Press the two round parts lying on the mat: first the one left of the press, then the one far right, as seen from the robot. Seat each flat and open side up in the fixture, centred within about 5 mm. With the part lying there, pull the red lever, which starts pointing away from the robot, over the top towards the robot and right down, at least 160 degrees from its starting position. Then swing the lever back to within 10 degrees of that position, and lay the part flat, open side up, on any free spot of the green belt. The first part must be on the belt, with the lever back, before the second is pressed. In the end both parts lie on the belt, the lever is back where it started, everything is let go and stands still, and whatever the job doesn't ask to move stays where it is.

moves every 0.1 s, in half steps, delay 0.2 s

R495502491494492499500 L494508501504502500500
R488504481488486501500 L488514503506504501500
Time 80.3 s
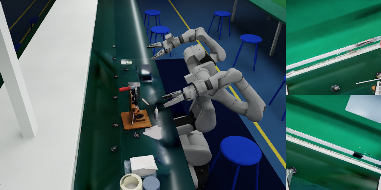C534 R508718714408536488476469592119e643737738 L528719548409539488500528596119e668732557

R474502459472470503495 L473530505514506501492e496512498
R464504444459454504496 L461544510520510500492e493516493
R459500431451446505493e404592516 L446558515528514501485
R455496425449442507495e415578501 L436566516532516501489
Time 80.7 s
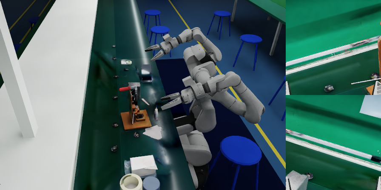C534 R504721707412535468461483590115e635744742 L524724549409540495503520598112e666735555

R453496429447442507492 L434570517530518503484
R453494431447442505495 L438570514528518503490e456560477
R449494426448444501491 L448576513522520500486e469542489
R445498424448444495493 L457584512516522498492
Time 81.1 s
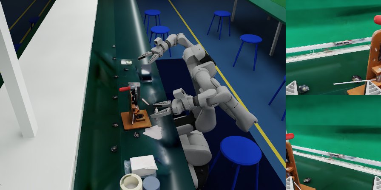C534 R495725691435513426427514567105e616760744 L511740552410540514515499599090e657744547

R440498415449446483489 L465590512506522497488
R435498409454448473493 L471590509500524496493e491480469
R434492401466454458489 L481598508493526493490e494458457
R432488401477460449492 L489606505487526493494
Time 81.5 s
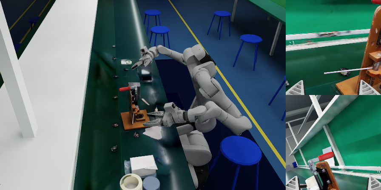C534 R485728671469485406413543522090e593765747 L502759555414540532530490595073e652750543

R438492401494468439489 L493594507487524493492
R441486409507476434493 L493584505487520493500
R451484413513478435490 L493568505488516495495
R452482417513478437494 L496554504490514497500
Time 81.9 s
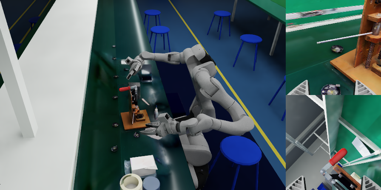C534 R474733649486479403439579492075e564759749 L499778556423547542546496589061e649744535

R457474431511482449493e388444478 L498534502494510497500
R461466446510486463500e408448476 L498522500496506498500
R469466467506492479500 L500512500
R478470478503494488500
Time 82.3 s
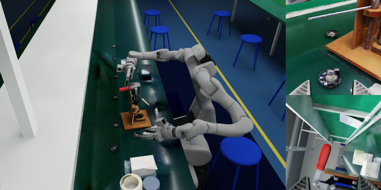C534 R468737631494491401484598493063e543751746 L499788557428552545553500585057e645742530

R489482489501496494500
R496484498
R500488500e499490506
R500492500
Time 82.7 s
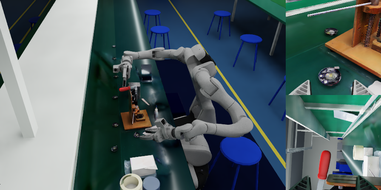C534 R465735627497494400494600495062e535747743 L499789557428552546553500584057e644741529

R498490502
R496494500
R498496500
hold
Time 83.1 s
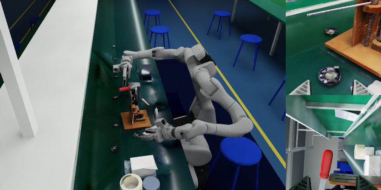C534 R465734627497494400494600494062e535746744 L499789557428552546554500584057e644741529

hold
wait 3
L487502507
L477504512
L460504518
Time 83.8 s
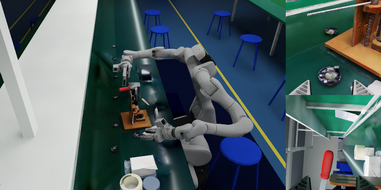C534 R465733627497494400494600494062e535746744 L498789557428552546554500584057e643742529

L449506525
L456510520
L469512513
L481512506
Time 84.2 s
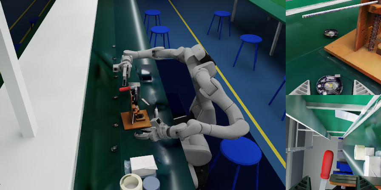C534 R465733627497494400494600494062e535746744 L491792561428553546554500584057e638744526

L488510501
L492504497500500502494
L496498498500500502494
L498498500500500500481
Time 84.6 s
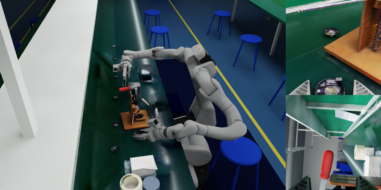C534 R465733627497494400494600494062e535746744 L488794563428553546554500584056e634745524

L498498500500500500484
L498498500500500500493
L498498500500500500495
L500498500500500500495
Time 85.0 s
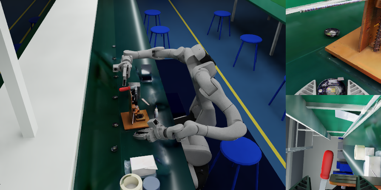C534 R465733627497494400494600494062e535746744 L488794563428552546554500584041e634745524

L500500500500500500495
L500500500500500500505
L500484500
L500468500
L516442522500504500500
L532428541500506500500
L553432576500512500500
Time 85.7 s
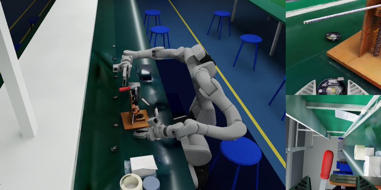C534 R465733627497494400494600494062e535746744 L488789563428552546554500584041e634745524

L566442597500514498500
L560466605500514498500
L544486601500512500500
L515504584500510500500e491494491
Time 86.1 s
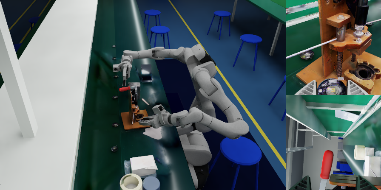C534 R465733627497494400494600494062e535746744 L498776578432552552561500580041e637743525

L495516568500506500500e472492479
L477524550
L468522541
L469516527
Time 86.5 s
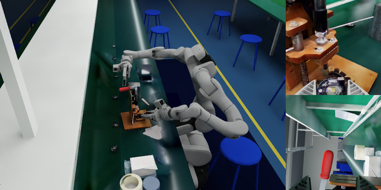C534 R465733627497494400494600494062e535746744 L500778594435553555565499576041e635743524

L474510517
L483502506
L490496499
L494496497
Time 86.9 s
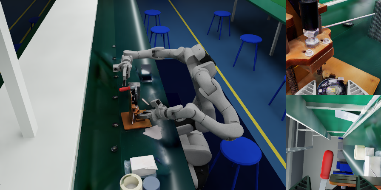C534 R465733627497494400494600494062e535746744 L496782600436553556565499576040e628745521

L496496498
L496496498
L496498498
hold
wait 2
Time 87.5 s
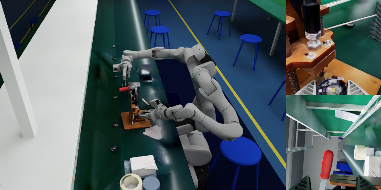C534 R465733627497494400494600494062e535746744 L495782600435552556565500576040e627745521

hold
L498504502
L494508503
L493510505
L494508503
L498508502
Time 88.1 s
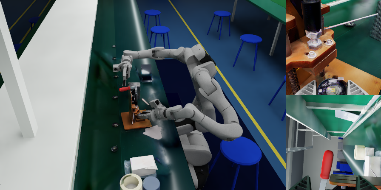C534 R465733627497494400494600494062e535746744 L494783600435552556565500576040e627745521

L500508502
L502506502500500498516
L504504500500500498516
L504504500500502498512
